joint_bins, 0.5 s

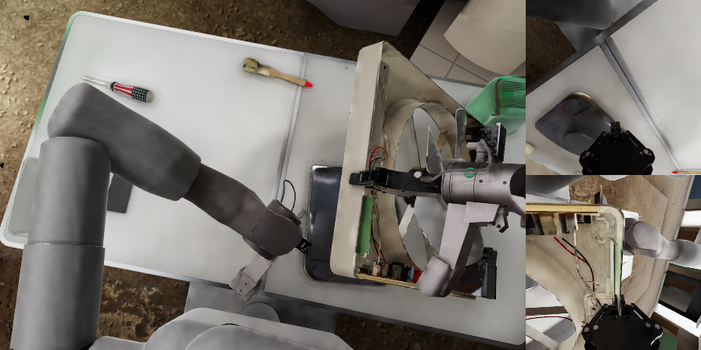R joints 103 76 -94 -121 7 -45 48, 313 -95 365, 6 73 -68, -2 68 73, 3. L joints -89 10 125 -110 31 -7 -49, 240 -37 44, 8 -17 -98, 49 86 -11, 0. Camera 159 20 1019, 20 4 -98, 19 -98 0

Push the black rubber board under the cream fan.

128 128 128 128 128 128 128 0 122 124 140 119 183 107 162 0
